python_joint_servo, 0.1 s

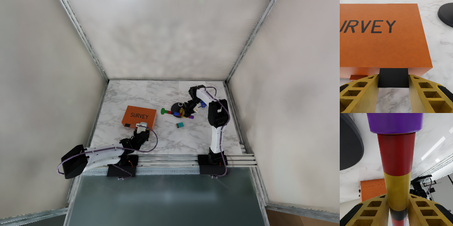R joints 17 121 95 -80 -41 88, 306 -101 103, -38 58 -72, -92 -28 26, 21. L joints -57 50 9 -2 -40 -30, 209 170 72, 84 -14 -53, -17 -99 0, 36. Camera -172 13 969, 50 -2 -87, -1 -100 2
right.servo_j([0.296, 2.119, 1.666, -1.394, -0.723, 1.535])
right.gripper.move(0.021)
left.servo_j([-0.994, 0.878, 0.158, -0.027, -0.699, -0.529])
left.gripper.move(0.036)

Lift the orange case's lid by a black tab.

right.gripper.move(0.000)
left.gripper.move(0.033)
